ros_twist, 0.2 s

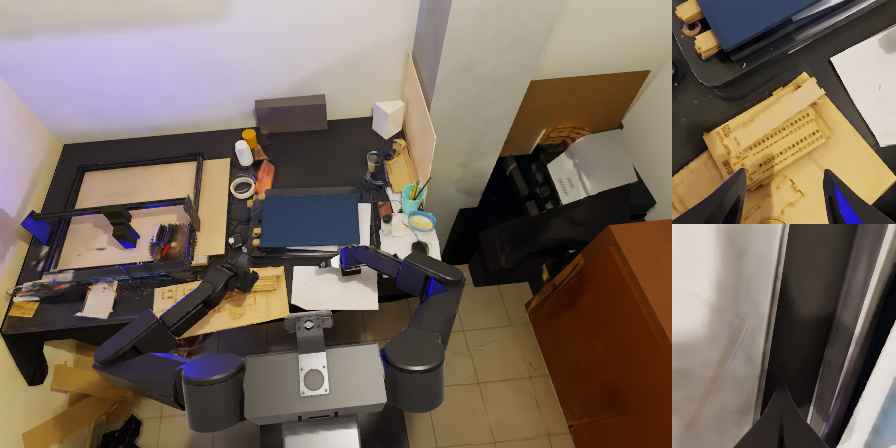R 482 -114 19, 36 3 -93, 93 6 37, 0. L 415 210 135, 44 -30 -85, -57 -82 0, 49. Camera -161 -49 1335, 52 -3 -85, -9 -100 -3

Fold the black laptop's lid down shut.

right_twist: {linear: {x: -0.001, y: 0.006, z: -0.004}, angular: {x: -0.01, y: 0.00, z: 0.00}}
right_gripper: {position: 0.000}
left_twist: {linear: {x: 0.000, y: 0.000, z: 0.000}, angular: {x: 0.00, y: 0.00, z: 0.00}}
left_gripper: {position: 0.050}
